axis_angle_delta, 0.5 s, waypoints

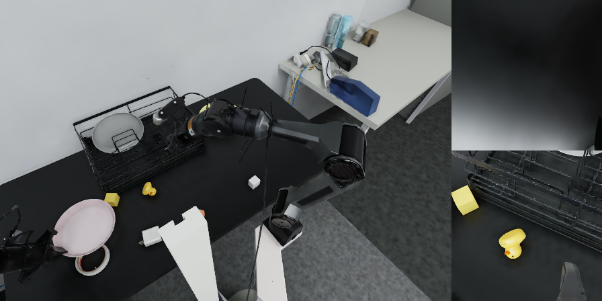R 305 -132 270, 62 29 -73, 39 -92 -4, 36. L 316 280 39, 16 -40 -90, 37 -82 43, 4. Camera -146 18 802, 50 -36 -79, -59 -81 0

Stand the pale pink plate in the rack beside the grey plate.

right position: 2.3 4.6 1.1; rotation: -0.32 0.40 0.86 5.8; gripper: 3.0
left position: 0.2 -1.6 6.6; rotation: 0.18 -0.91 -0.37 11.8; gripper: 0.0
